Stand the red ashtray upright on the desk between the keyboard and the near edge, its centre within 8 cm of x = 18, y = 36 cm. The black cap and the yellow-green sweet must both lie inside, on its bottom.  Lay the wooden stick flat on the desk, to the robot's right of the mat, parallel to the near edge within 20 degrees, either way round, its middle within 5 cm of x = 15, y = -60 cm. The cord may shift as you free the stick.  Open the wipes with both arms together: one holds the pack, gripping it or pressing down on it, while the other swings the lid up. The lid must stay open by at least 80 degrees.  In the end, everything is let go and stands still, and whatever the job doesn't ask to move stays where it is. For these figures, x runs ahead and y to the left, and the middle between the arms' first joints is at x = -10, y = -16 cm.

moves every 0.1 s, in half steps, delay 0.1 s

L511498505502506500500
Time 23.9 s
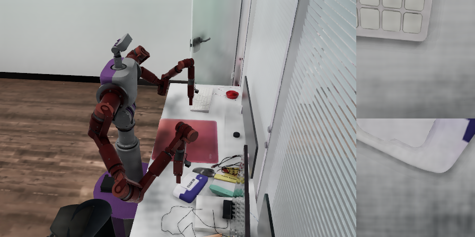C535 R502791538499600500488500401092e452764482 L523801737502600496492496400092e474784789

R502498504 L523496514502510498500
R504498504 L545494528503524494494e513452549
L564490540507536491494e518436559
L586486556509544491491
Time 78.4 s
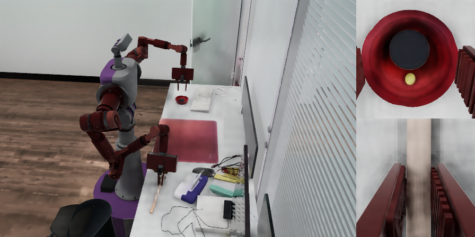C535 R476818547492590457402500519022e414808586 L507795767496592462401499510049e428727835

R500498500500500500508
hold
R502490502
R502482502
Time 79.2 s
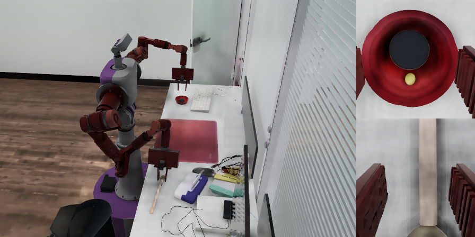C535 R480808550492590457402500520038e423805589 L507795767496592462401499510049e428727835

R522464518
R515478511
R506490503e510490517
Re500492516
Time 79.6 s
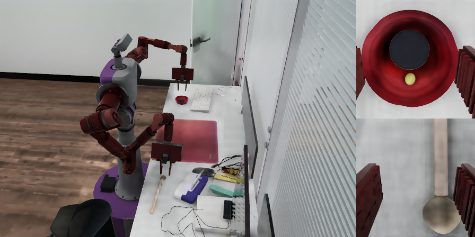C535 R483803553492590457402501520039e430803592 L507795767496592462401499510049e428727835

hold
hold
hold
hold
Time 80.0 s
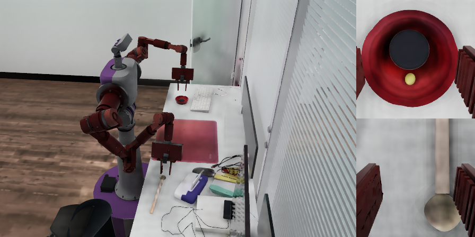C535 R483803553493590457402501519039e430802594 L507795767496592462401499510049e428727835

hold
hold
hold
hold
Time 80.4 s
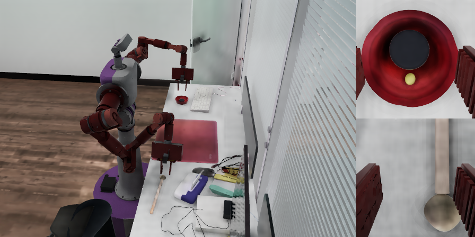C535 R483803553492590457402501519039e430802594 L507795767496592462401499510049e428727835

hold
hold
hold
hold
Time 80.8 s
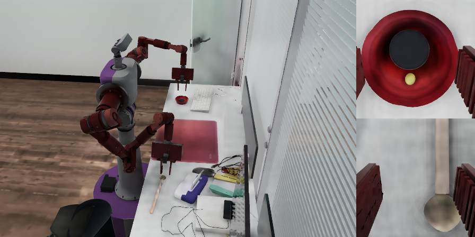C535 R483803553492590457402501519039e430802594 L507795767496592462401499510049e428727835

hold
hold
hold
hold
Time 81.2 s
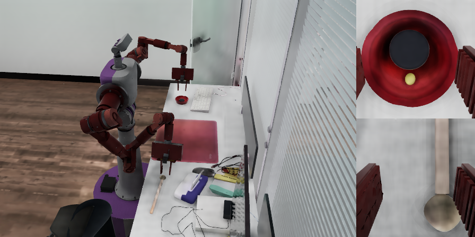C535 R483803553492590457402501519039e430802594 L507795767496592462401499510049e428727835

done
